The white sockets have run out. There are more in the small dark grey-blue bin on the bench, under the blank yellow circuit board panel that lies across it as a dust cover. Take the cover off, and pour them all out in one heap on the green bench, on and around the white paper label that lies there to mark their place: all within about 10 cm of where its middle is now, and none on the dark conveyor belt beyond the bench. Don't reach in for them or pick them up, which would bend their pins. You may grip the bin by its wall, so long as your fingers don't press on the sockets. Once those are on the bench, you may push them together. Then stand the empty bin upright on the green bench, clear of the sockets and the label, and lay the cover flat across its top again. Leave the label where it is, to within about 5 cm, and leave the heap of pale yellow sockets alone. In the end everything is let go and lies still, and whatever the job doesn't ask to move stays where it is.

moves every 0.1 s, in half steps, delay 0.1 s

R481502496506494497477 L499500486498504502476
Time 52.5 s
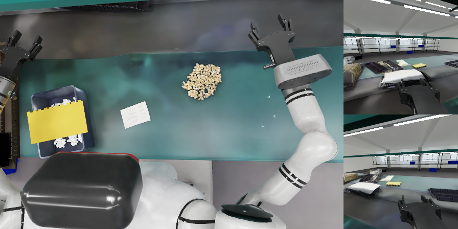C581 R534661319476527593597500525064e523652201 L369660317524527593597501475065e373649194

R461504489513486491477 L497500472496508503477
R442508483517482491486 L492500459495512505486
R433508480519478490500e498494470 L493500452495516505500
R451506487511484496500e517490470 L494502467496510503500e471480477
R466508484511488494500 L494502467495510505500e474478479
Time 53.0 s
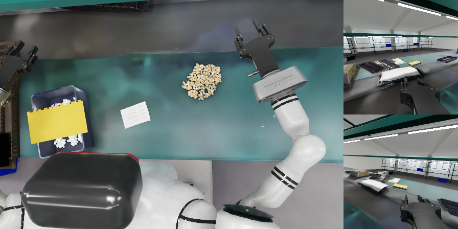C581 R521662316463517591591487539042e521652197 L369659309532530590594503465042e368645191

R448508482518482488500 L495502454493514507500
R450508485511484496500 L494500467497510505500
R452504485511484496500e514494487 L496502466496510503500
R439506481518480488500e520494488 L498502456494514503500
R462510483511486492500 L494502467494510503500
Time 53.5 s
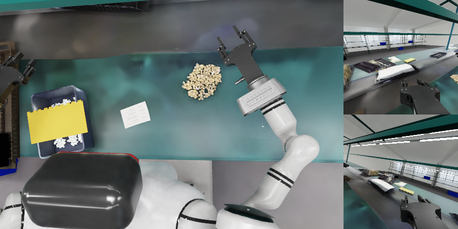C581 R509663312451509587582472549042e522652195 L368660300540535585589505455042e364641187

R460506483513486493500 L496502466495510505500
R441506479518480488500 L495500454495514507500
R452504485511484494500e520496500 L493502465497510505500
R452504485513482493500e527494501 L496502466496510503500
R449512477518480488500 L498502456494514503500
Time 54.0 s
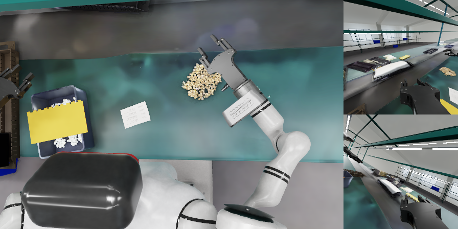C581 R496666307438502579570456556042e524651196 L368660289548540578583507445042e359636183

R454506482513484493500 L496502466495510505500
R452502483513484493500 L498502466495510505500
R441506477518480488500e521498514 L498502456495514505500
R452506483513484491500e526496509 L496502466496510503500
R462508485513484491500 L498504466497510505500
